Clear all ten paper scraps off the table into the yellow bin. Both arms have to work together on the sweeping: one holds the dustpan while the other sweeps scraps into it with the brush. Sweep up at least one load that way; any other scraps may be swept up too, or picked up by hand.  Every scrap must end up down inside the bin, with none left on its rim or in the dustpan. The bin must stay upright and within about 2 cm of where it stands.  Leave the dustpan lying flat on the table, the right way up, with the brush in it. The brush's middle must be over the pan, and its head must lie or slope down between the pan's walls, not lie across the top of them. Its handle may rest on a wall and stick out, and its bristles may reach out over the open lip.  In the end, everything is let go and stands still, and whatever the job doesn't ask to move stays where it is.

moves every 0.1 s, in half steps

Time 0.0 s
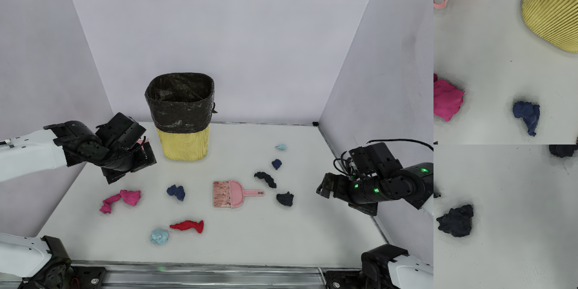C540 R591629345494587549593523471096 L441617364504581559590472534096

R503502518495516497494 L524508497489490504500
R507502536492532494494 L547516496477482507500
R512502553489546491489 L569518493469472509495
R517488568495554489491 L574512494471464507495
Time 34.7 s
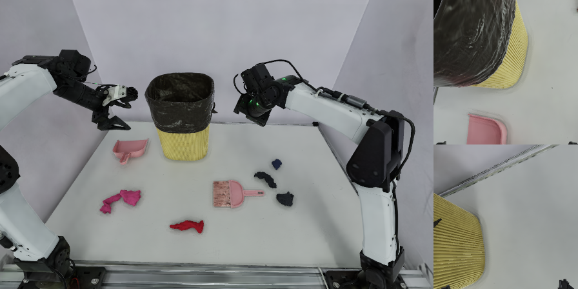C540 R531603414488571569589538476069 L430595395553575539516537408085

R588576460458534486500 L462602411476530537500
R584582462457534484500 L463600413475528533500
R585590463457532482500 L463600413472528532500
R584596462457530482500 L462600411469526528500
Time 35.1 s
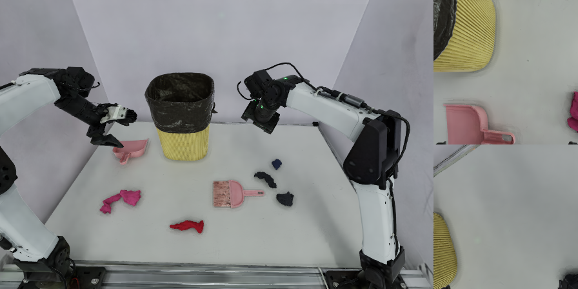C540 R540612411500582557585531457069 L425608388545585528500531405085

R586594459456528480500 L464598409468526525500
R583594456458526479500 L466598408465524523500
R578596455458522479500 L468594409464520519500
R571592453461518481500 L472584415463516516500
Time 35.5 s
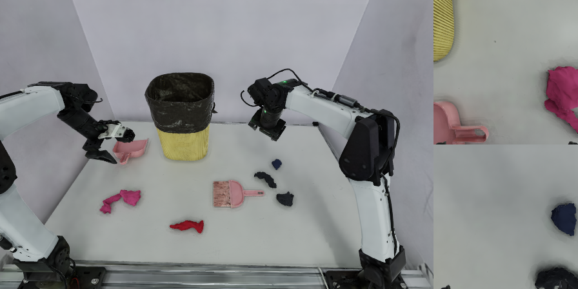C540 R547619410508588547581522445069 L422619382539590518490523403085

R565586453463514482500 L475576420464512511500
R559578453466510483500 L479568425465510509500
R551568455470508484500 L482564428467508508500
R542560458473506487500 L486554435468508506500
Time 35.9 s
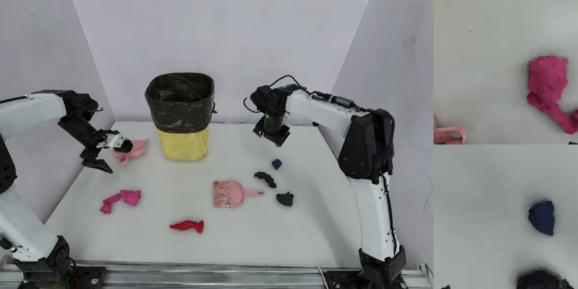C540 R553626408515591539578514439069 L419626377535593511485517402085

R538554459475504487500 L489548438470506505500
R536552462475504487500 L491542442471504502500
R536552462475504487500 L490544440470504503500
R538552461475504487500 L491542442470504503500
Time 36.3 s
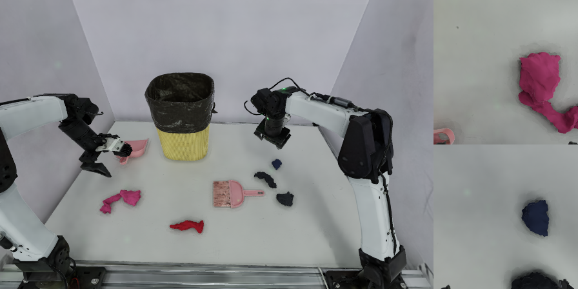C540 R555629407517592536577511437069 L417629375534594507484513402085

R540552459475502487500 L493544442470504503500
R540550459476502489500 L492544440469502501500
R534544462478502488500 L493538442471502502500
R529536466480502489500 L494532447475502501500
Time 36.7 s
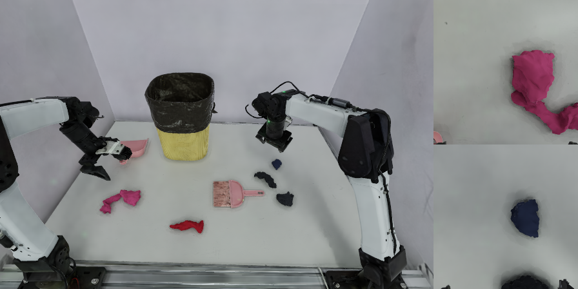C540 R557632406519593533576508436069 L417631374533594504485509402085

R524530468483500491500 L497526451477504501500
R524530468481500491500 L497524451477504501500
R524530468481500491500 L498524453477504501500
R524530468483500491500 L498524453477504501500
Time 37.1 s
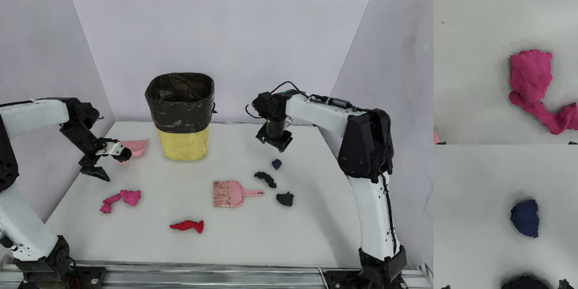C540 R558633406519593532576507436069 L417633373533594502484508402085

R522528470483500493500 L498520459479502500500
R518522476486500494500 L500514465484502501500
R509508487493500496500 L499504475489500499500
R502502493 L500500485494500500500
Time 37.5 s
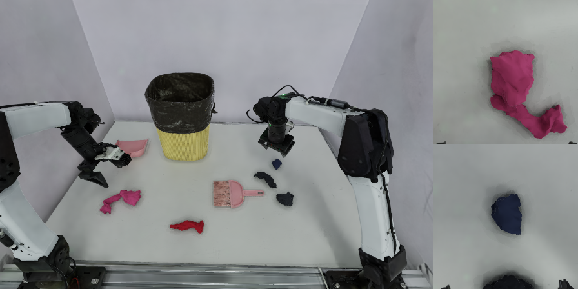C540 R561636402522594526576500435069 L416635368533594495483501401085

L500498494
hold
hold
hold
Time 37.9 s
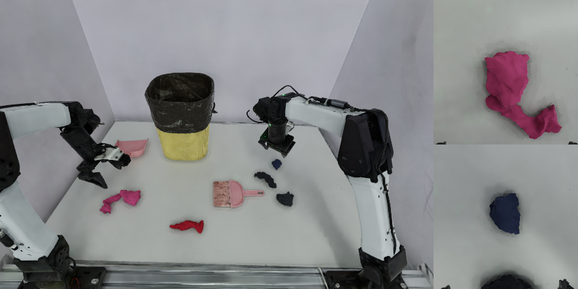C540 R561636402522594525576500435069 L416635367533594494483499401085

L501498504
L501498504
R501496504
R499496504 L501498504
R499496504 L501498504
R499496502
R499496502
R509522514497494511500 L511516503510496514500
R518548524492488521500 L524534503517490528500
R524574530488488529500 L530554503525486540500
R527580540488490531500 L533560511533484546500
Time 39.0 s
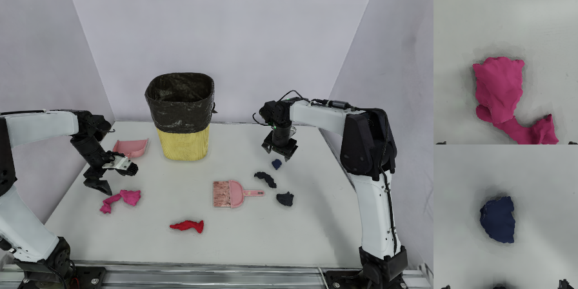C540 R564642402517596521577500436069 L419640364524597495483499401085

R513578542490494522500 L520568519526488542500
R498578536489496512500 L511570524517490535500
R492572528489498504500 L508564525510494526500
R490548528492500502500 L507562517505496522500
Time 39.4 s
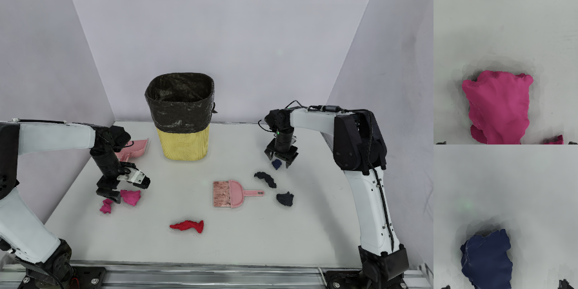C540 R569657407513598512576498435069 L423651364505600501484502401085

R491518526 L505546511503498516500
R492504521 L505538509501498510500
R494504514 L503532510502500506500
R494508514 L502532506499500504500
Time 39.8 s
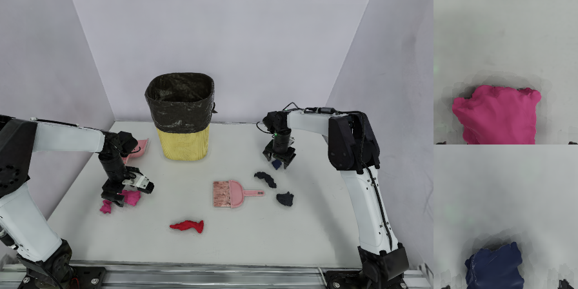C540 R568659408513598512576498435069 L424656364501600499484500401085

R494514514 L503532503
R495518512 L503530503
R497522509 L503528503
R497520509 L503522503
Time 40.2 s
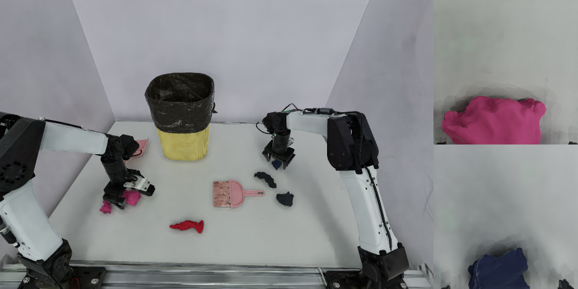C540 R568660409512598513576499435069 L424659364500600498484498401085

R497522505 L503522503
R499526502 L503522503
R500524500497500503494 L503520503503500503494
R500522500497500503494 L503518503503500503494
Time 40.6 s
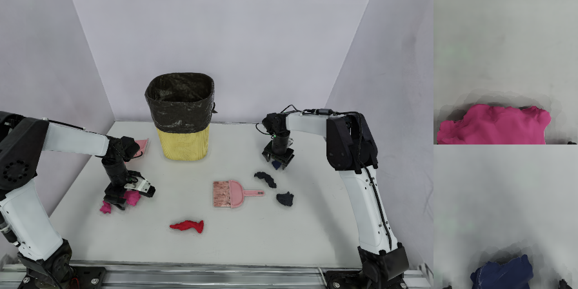C540 R568661410512598514576500435067 L424661364500600499484499401083

R500518500499500502489 L503512503503500503489
R499518498497500503489 L503510503502500501489
R501518498497500503489 L502510501501500502489
R503516495496500501489 L502510499501500502489
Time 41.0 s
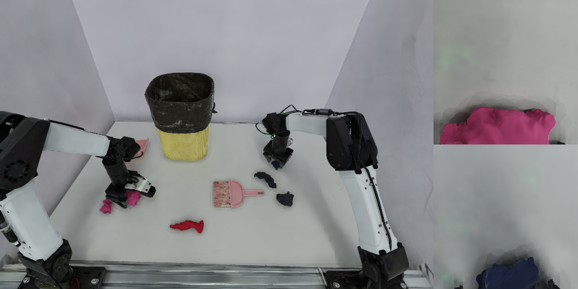C540 R567661411511598515576501435051 L424662365500600500484500401066

R503516495496500501489 L502508499501500502489
R502516493496500501489 L499506498501500502489
R502516493496498501489 L499506496500500500489
R500516494496498501489 L499506496500500500489
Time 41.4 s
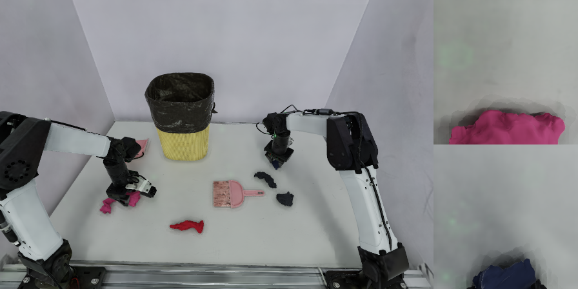C540 R568661411511598515576501435037 L424662365499600500484500401053

R500516494496498501489 L499506498500500500489
R500516494496500499489 L499506498500500500494
R500514494496500499494 L499506498500500500494
R502514493496500499494 L499506498500500500494
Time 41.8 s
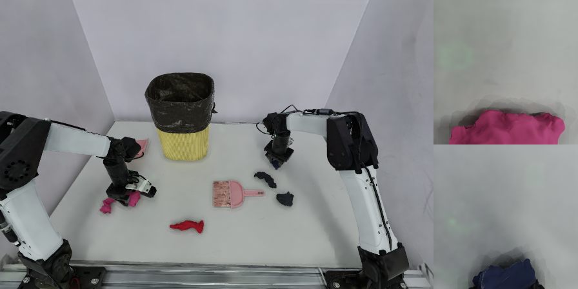C540 R568661411511598515576501435035 L424662365499600500484500401053

R500516494496500499494 L499506498500500500504
R500514494496500499504 L499506498
R503514495 L499506498
R503514495 L499506498
R491470499506492500500 L500458506506492494500
R482426501518484503500 L502412514515484487500
R469394507529474506500 L504374526523474478500
R459364515540468509500 L510346539531468472500
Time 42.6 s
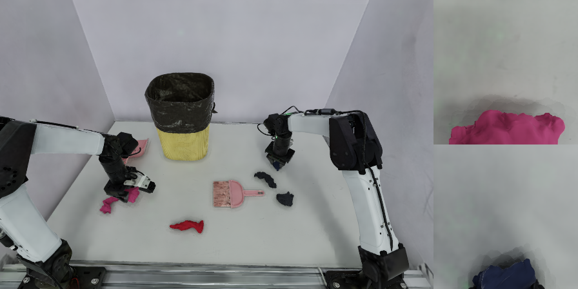C540 R568660408510598516580501440035 L425653366503600507490507401053

R456366526540474509500 L509378535523472474500
R445348540550472512500 L510390533521472473500
R442348543554470513500 L510396526520470469500
R443348538558466512500 L509376537525466465500
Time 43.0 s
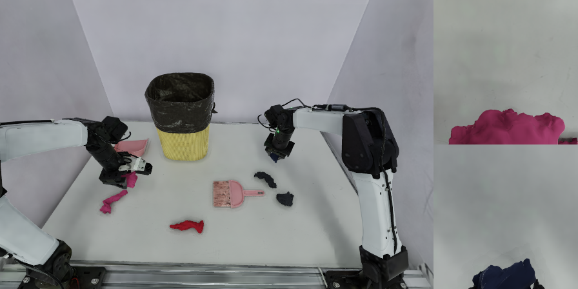C540 R563649410504595531587512451035 L425640370511598518505517402053

R452368534549474508500 L509388537526474469500
R447356539554472511500 L512380540528474468500
R444350542555472510500 L514382538527474465500
R440342537559468509500 L514368546529470460500
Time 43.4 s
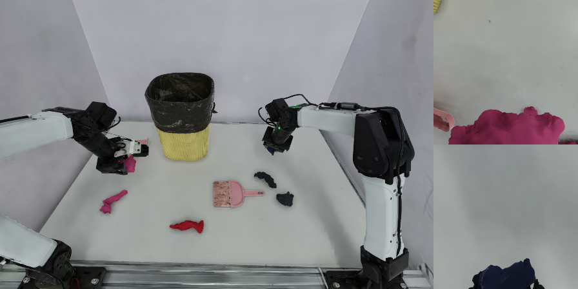C540 R558639413496589545592521466035 L426627376520593531520527406053

R447356533553474509500 L512386540527476467500
R443348534555474510500 L515378543531478463500
R443344534559472509500 L517374547532476461500
R452364529549478510500 L513390544528482468500
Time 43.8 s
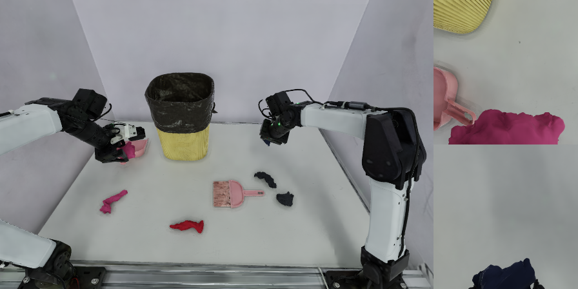C540 R553631416489582557594526479035 L427618379526588540533530411053

R446350527555476510500 L515370556535480464500
R455364522545482511500 L513394542531488472500
R446352523551478509500 L513378550535484464500
R438336523557474510500 L516360560540482459500
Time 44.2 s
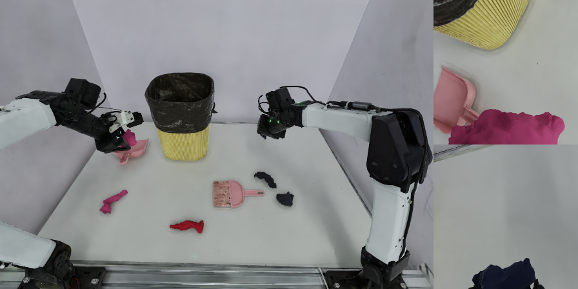C540 R548624418483574565595529492035 L428609384531582549544533416053

R445348519554478511500 L514370554535486464500
R458362513543484512500 L513388542532490474500
R456354513548482513500 L513384544532490469500
R443340518556478512500 L518370557534488460500
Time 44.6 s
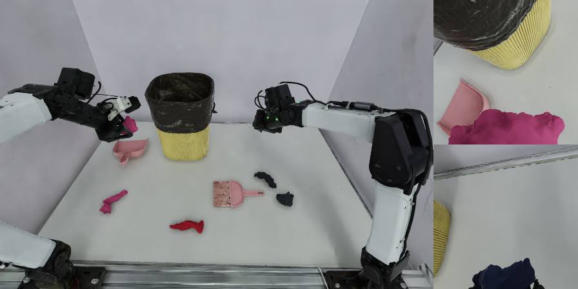C540 R543617421477566572596529504035 L429600389536574557554533423053

R448346514552480511500 L516374554535490464500
R456360507543484512500 L512392545531494472500
R452346506548482513500 L513394548530494468500
R462354505544486514500 L510408539523494474500
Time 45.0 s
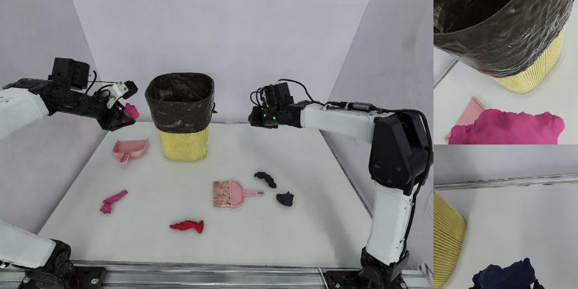C540 R539612423472558577595527514035 L431591394542564565562532429053

R466360504540488515500 L507414536525496480500
R451342504548484514500 L513394550529496472500
R459348502544486514500 L513402542526498475500
R463354501542488514500 L509408537525498480500
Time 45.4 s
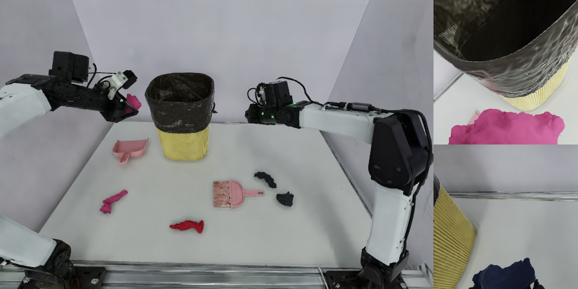C540 R534608424467551580594525522035 L433585400545557569568528432053

R449336505548484514500 L515392548529498470500
R457342505545488516500 L512402538528498475500
R461348503543490516500 L511406534527500479500
R445336506549484516500 L517396549529500472500
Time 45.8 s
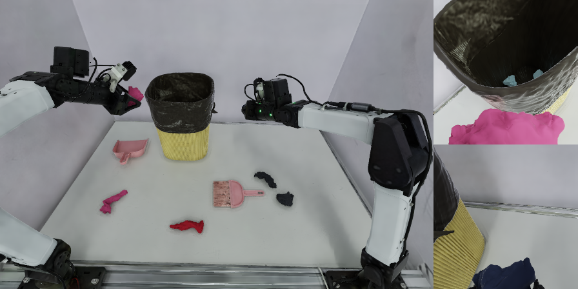C540 R531603425464544582593523529035 L435581404548550572572525435053

R453350504545486516500 L514404540526500475500
R459356502541488517500 L511410536525500480500
R443350505546484515500 L518398547527500473500
R451364504542488514500 L517402536526502477500
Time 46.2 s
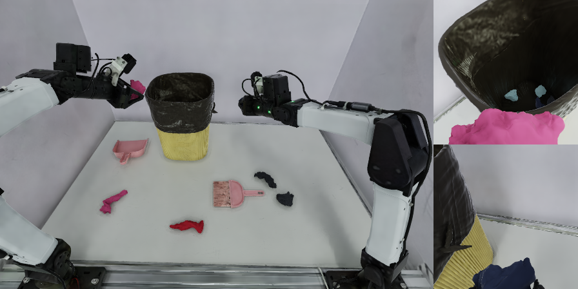C540 R528597426460537584591522535035 L436578409550546574575521437053

R435350505550484514500 L523394549529502472500
R448366499542486514500 L514410531525502480500
R435354501548484514500 L520406538526504475500
R451364498540486515500 L516410526526504482500
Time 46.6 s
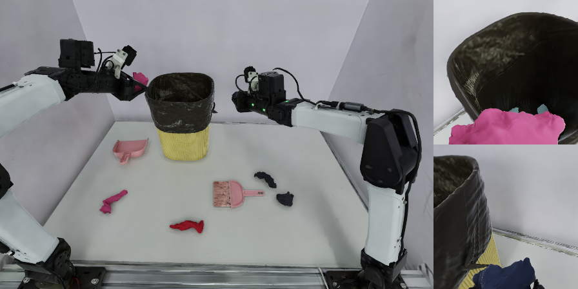C540 R520591428454527584589517543035 L438573416552538576578515439053

R449360499543486516500 L520408530525504480500
R438356494546484515500 L527408540526506477500
R446362494543486516500 L526410532525506480500
R431356492547484517500 L535408546526508475500
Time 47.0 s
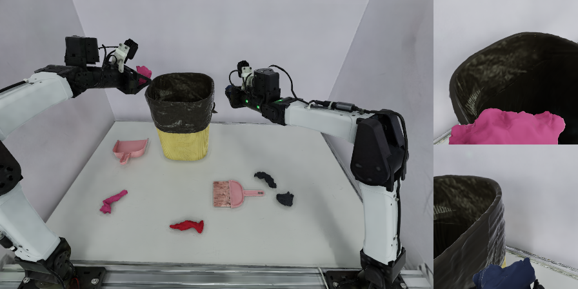C540 R514586430449519584586513549035 L441571422555532577579511440053

R446368487541486517500 L528416531523506480500
R434358489545484518500 L537410547526508475500
R424358484548482519500 L544414555525508473500
R436364484543486518500 L536416543525508478500
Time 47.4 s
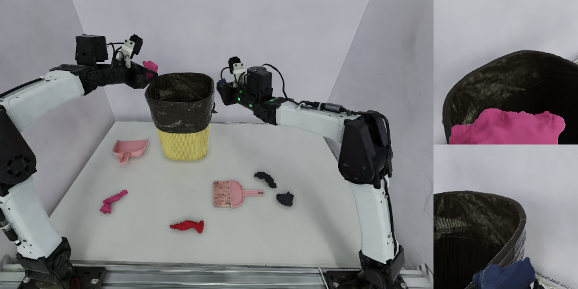C540 R505582432444509582583508556035 L445569430558526577579505439053

R430366477543484518500 L538420549525508478500
R425370475543484518500 L541426550523508478500
R443368478540488521500 L535418538526508482500
R433376472540486521500 L541430544523508480500
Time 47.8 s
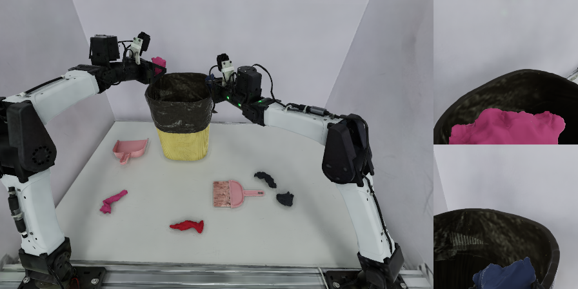C540 R495579433439501579579504561035 L451569439561520577578500438053

R428382470538484522500 L543440545521508481500
R417380469539484526500 L550438560523508480500
R412390464537482526500 L555448565521510481500
R427400460530484524500 L547452550520508483500
